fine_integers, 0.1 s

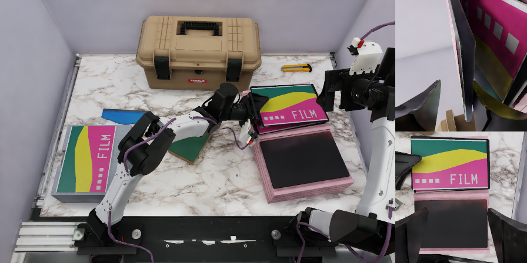R 301 -345 335, 75 12 -65, 16 -99 0, 85. L 406 -199 144, 14 -95 -27, 1 27 -96, 39. Camera -156 25 960, 49 0 -87, 0 -100 0
30065,-34548,33529,-27800,-2147,-12897,8481,40608,-19889,14399,-1121,24121,-18213,3934

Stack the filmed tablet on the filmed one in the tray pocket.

30065,-34549,33529,-27828,-2122,-12876,8504,40147,-19140,13142,-1913,25091,-17494,3990
